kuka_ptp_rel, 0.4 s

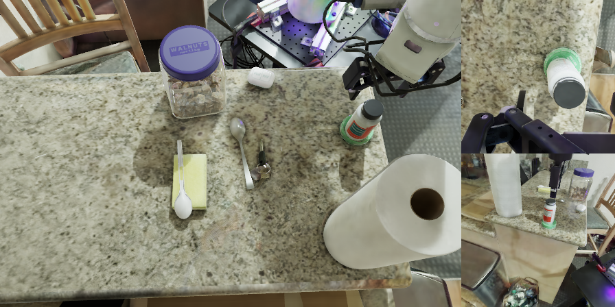R joints 23 -9 20 -122 3 113 -5, 362 349 152, 1 -3 -100, -72 69 -3, 86. Camera 792 382 733, -26 -25 -93, -67 74 0

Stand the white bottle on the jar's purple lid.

PTP_REL {A1 0.05, A2 -0.11, A3 -0.05, A4 -0.83, A5 0.16, A6 0.98, A7 -0.40}
